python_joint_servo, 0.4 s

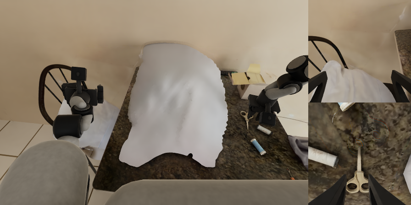R joints -63 48 -74 -57 -55 -57 -29, 475 -359 54, -1 1 -100, 34 94 0, 29. L joints 24 19 21 -143 10 40 -6, 537 327 172, 96 13 -23, 9 -98 -17, 89. Torso joints 680. Base. Camera 65 62 560, 70 0 -71, 0 -100 0
right.servo_j([-1.103, 0.842, -1.286, -0.994, -0.963, -0.999, -0.511])
right.gripper.move(0.029)
left.servo_j([0.418, 0.339, 0.361, -2.492, 0.171, 0.701, -0.103])
left.gripper.move(0.089)
torso.move(0.680)
base.move(0.000, 0.000, 0.000)

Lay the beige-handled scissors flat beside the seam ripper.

right.servo_j([-1.091, 0.834, -1.279, -0.984, -0.978, -0.997, -0.503])
right.gripper.move(0.030)
